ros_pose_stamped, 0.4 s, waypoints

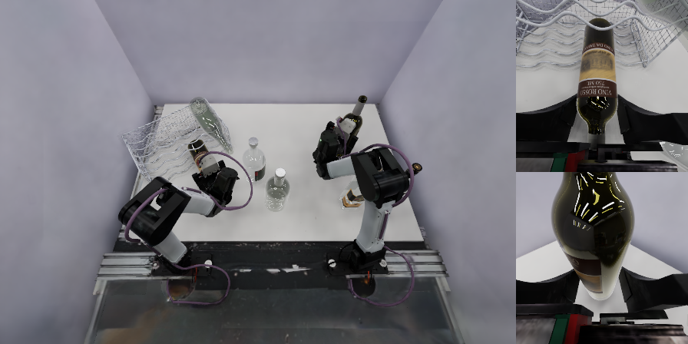R 477 -323 113, 70 -72 -4, -71 -70 6, 75. L 341 232 43, 84 44 -32, 48 -87 7, 75. Camera -112 44 853, 50 -1 -87, -1 -100 0
right_pose: {position: {x: 0.4766, y: -0.3226, z: 0.1132}, orientation: {x: 0.673, y: -0.262, z: 0.629, w: 0.287}}
right_gripper: {position: 0.0749}
left_pose: {position: {x: 0.3412, y: 0.2319, z: 0.0429}, orientation: {x: -0.783, y: -0.223, z: -0.569, w: 0.117}}
left_gripper: {position: 0.0749}

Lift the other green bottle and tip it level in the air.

right_pose: {position: {x: 0.4501, y: -0.2814, z: 0.1906}, orientation: {x: 0.637, y: -0.271, z: 0.688, w: 0.218}}
right_gripper: {position: 0.0335}
left_pose: {position: {x: 0.3603, y: 0.2366, z: 0.0363}, orientation: {x: -0.792, y: -0.209, z: -0.563, w: 0.112}}
left_gripper: {position: 0.0333}
